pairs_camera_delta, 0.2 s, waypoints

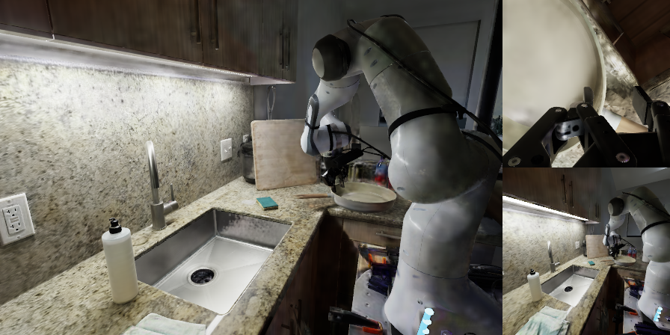R 385 90 1136, 29 89 35, -86 40 -31, 43. Camera 476, -2 -97 -25

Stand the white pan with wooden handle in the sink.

position x=+11 y=+36 z=+18 rotation rx=+0.1 ry=-1.3 rz=-0.5 grip=+1
